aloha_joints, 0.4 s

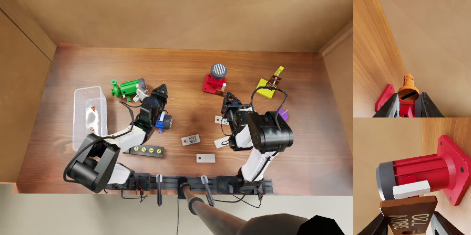R joints 7 111 17 85 -2 96, 394 -196 107, 98 15 -16, -18 10 -98, 39. L joints -26 84 29 41 -12 -83, 390 103 182, 94 -21 -25, 21 -22 95, 18. Camera -37 23 930, 36 2 -93, 4 -100 -1
[-0.454, 1.471, 0.500, 0.717, -0.218, -1.443, 0.19, 0.123, 1.946, 0.302, 1.484, -0.042, 1.675, 0.42]

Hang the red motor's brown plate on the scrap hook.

[-0.279, 1.304, 0.437, 0.507, -0.066, -1.375, 0.14, -0.025, 1.716, 0.184, 1.347, -0.165, 1.760, 0.31]
